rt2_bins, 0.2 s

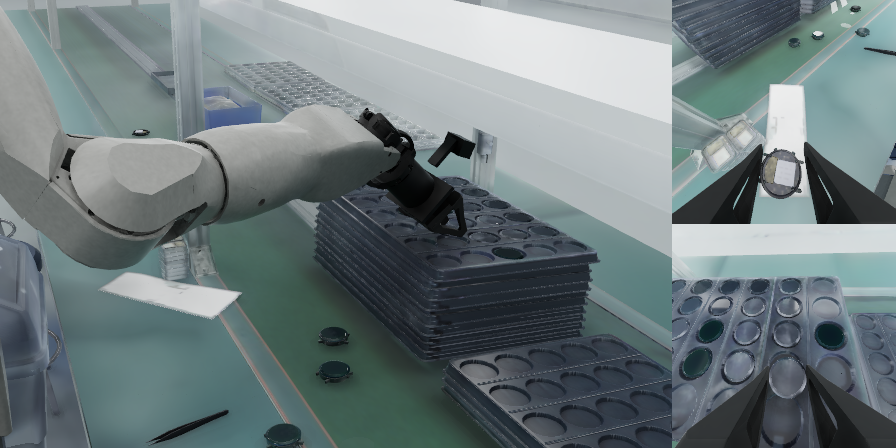R 723 -210 177, 70 10 -71, 8 -99 -7, 43. L 309 127 92, 57 -55 -61, -72 -69 -4, 49. Camera 106 -1238 635, 36 86 -36, 92 -39 0

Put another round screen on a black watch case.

0 128 128 128 128 128 128 150 145 112 130 126 125 132 149
